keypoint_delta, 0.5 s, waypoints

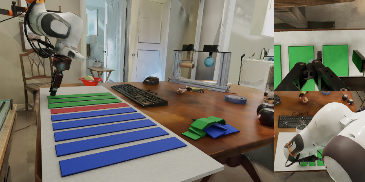R -361 204 795, -27 95 -14, -46 0 89, 58. Camera 249, 1 22 98, 100 -5 0

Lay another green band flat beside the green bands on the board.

R547452488498495488511506503
